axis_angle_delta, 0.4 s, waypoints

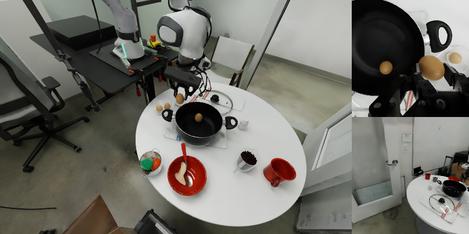R 484 -137 201, -12 -10 -99, -96 -25 14, 40. Camera 775 -556 631, -40 53 -75, 79 61 1

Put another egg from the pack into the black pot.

position: 11.0 -3.7 -3.1; rotation: 0.67 -0.73 0.14 7.7; gripper: 0.0
